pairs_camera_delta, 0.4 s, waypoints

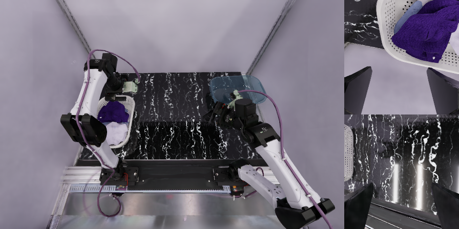R 193 19 707, -39 -31 87, 85 23 47, 86. L -311 -117 792, 1 27 96, 1 96 -27, 85. Camera 857, -1 -51 -86

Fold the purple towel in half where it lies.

R: position x=+0 y=+0 z=+0 | L: position x=+1 y=+0 z=+4 rotation rx=-0.5 ry=+0.2 rz=+0.2 grip=+1
